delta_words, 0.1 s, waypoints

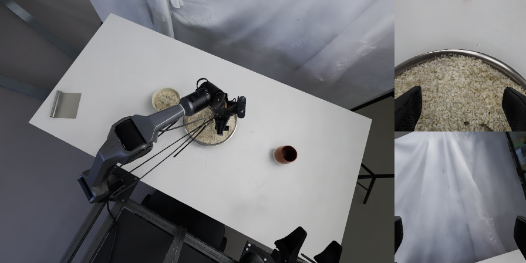R 277 466 -132, 45 -35 82, 88 32 -35, 100. L 123 706 238, 37 93 -8, -16 -2 -99, 69. Camera 786, 0 96 26, 100 0 0

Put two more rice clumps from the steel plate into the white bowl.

R right 0 L right 3 down 16 tipnear 1 cw 11 tipright 2 close 1
